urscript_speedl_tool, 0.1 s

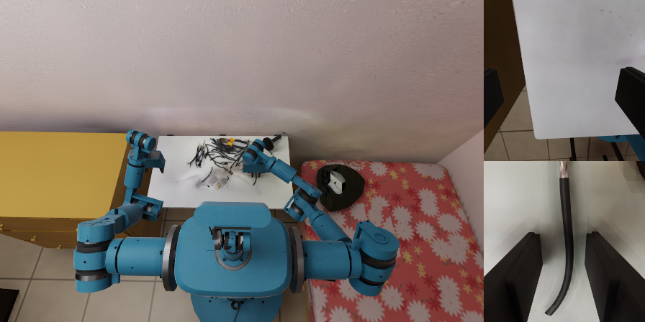R 83 1261 621, 1 100 0, 100 -1 0, 28. L -425 1166 598, 1 100 1, 100 -1 -4, 72. Camera 1274, 1 87 49, 100 -1 0

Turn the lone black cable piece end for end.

speedl(in_tool([0.008, -0.015, 0.007, 0.02, 0.06, -0.01]), a=5) # right
rq_move(179) # right
speedl(in_tool([0.000, 0.000, 0.000, 0.00, 0.00, 0.00]), a=5) # left
rq_move(0) # left
